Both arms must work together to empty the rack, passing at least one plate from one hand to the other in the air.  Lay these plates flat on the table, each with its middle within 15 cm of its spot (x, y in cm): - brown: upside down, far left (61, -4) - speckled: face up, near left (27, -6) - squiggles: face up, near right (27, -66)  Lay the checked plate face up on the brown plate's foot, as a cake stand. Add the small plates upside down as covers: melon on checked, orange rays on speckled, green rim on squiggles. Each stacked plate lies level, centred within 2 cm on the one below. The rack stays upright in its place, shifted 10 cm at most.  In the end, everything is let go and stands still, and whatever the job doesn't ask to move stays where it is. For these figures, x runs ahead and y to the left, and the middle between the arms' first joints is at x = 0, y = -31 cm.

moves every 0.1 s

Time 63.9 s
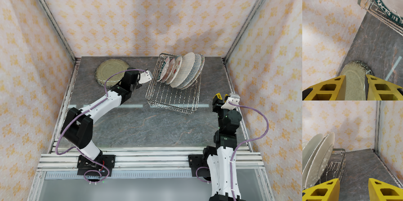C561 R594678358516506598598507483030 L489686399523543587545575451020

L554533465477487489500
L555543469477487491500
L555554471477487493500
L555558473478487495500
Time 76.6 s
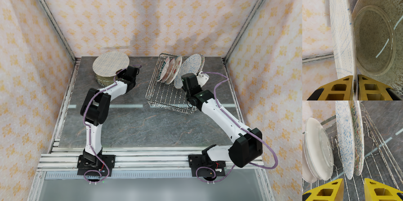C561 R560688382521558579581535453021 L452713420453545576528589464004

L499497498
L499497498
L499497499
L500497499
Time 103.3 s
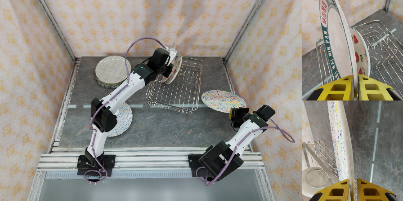C561 R613703346495572569500569428004 L528669400548553570579508440004

hold
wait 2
R500516499500501499497 L485509479508507504497
R500534498 L470518459516514509497
R500540498 L455521439523519513497
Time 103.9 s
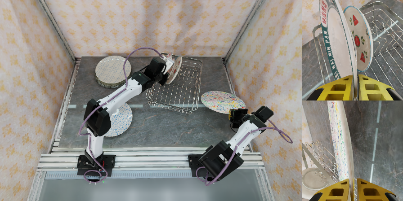C561 R612709345494573569499569427004 L521685393545559567575516436004

R501536498 L455492436532524510497
R505533495503502497497 L463470440539527505497
R507539490504502496497 L467470440541528506497
R504546487503501497514 L466485438540526510496
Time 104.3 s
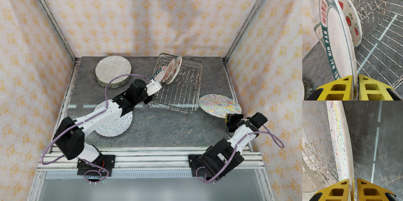C561 R612718344494570571498571430004 L505689372555546569556541428004

R502549486500501497505 L469499434537526513497
R501548487 L476503428535529513497
R502541490500500497500 L482502422533531512497
R502534492501500497505 L488495417533532508497
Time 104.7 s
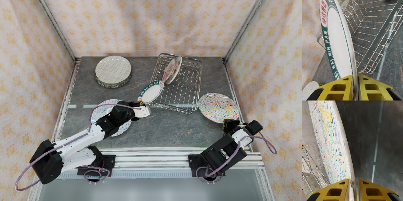C561 R613730341495569572499572431008 L494695350566536566531567433004

R500534491500500498505 L491492413532533506497
R498526492499500499505 L497492439523525504497
R498516495 L499496467514515503497
R498509496 L500505488505507505497
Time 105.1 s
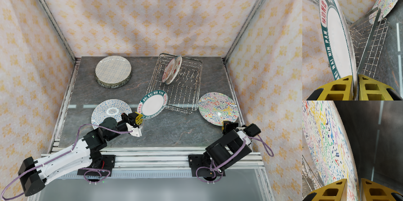C561 R614735341496568573501573432013 L493688333579520557519582446004

R495509495 L500512493501505506497
R493511494 L500512493500504505497
R493509491497501502513 L500512493500504504497
R493505490497501502513 L500511493499504504497
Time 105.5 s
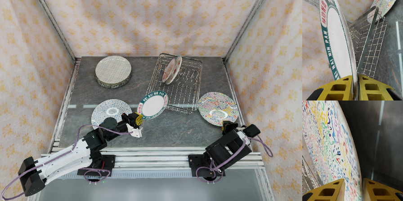C561 R614736340496568573501573432022 L493690332580522556515583447004

R496502486498501501507 L500510495499503503497
R495502482 L500505496
R493503477498500502500 L500501498
R489504474498499503500
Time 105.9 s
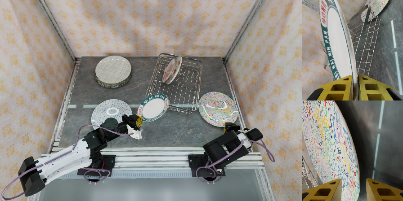C561 R616735336500568574501574432025 L493693331580525554511583445004

R487487473497498504500 L499498500
R485469475497497504500 L500498500
R474462492498481495526 L500497500
R461465507498466486526 L500497500
